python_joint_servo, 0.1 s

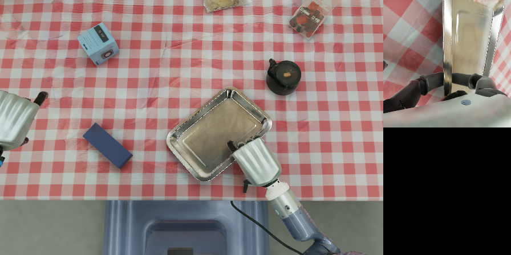R joints 5 -111 9 -60 -124 74 -27, 277 -136 45, 35 30 -88, 68 57 47, 1, tips 8 103 99, -10 111 138, -16 91 88, -32 91 75, -50 89 66. L joints -24 -58 8 -114 76 75 50, 330 334 176, 19 -9 -98, 89 -41 21, 93, tips 14 73 134, 26 152 141, 27 87 81, 43 82 71, 59 85 60. Camera 156 -7 862, 22 -1 -98, 0 -100 2
right.servo_j([0.079, -1.936, 0.153, -1.055, -2.170, 1.286, -0.480])
right.gripper.move(0.001)
right.move_thumb(0.008, 0.103, 0.099)
right.move_index(-0.010, 0.111, 0.138)
right.move_middle(-0.016, 0.091, 0.088)
right.move_ring(-0.032, 0.091, 0.075)
right.move_little(-0.050, 0.089, 0.066)
left.servo_j([-0.414, -1.006, 0.140, -1.991, 1.329, 1.317, 0.880])
left.gripper.move(0.093)
left.move_thumb(0.014, 0.073, 0.134)
left.move_index(0.026, 0.152, 0.141)
left.move_middle(0.027, 0.087, 0.081)
left.move_ring(0.043, 0.082, 0.071)
left.move_little(0.059, 0.085, 0.060)

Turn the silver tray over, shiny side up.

right.servo_j([0.085, -1.968, 0.145, -0.986, -2.168, 1.290, -0.456])
right.gripper.move(0.000)
right.move_thumb(0.008, 0.103, 0.100)
right.move_index(-0.010, 0.111, 0.139)
left.gripper.move(0.099)
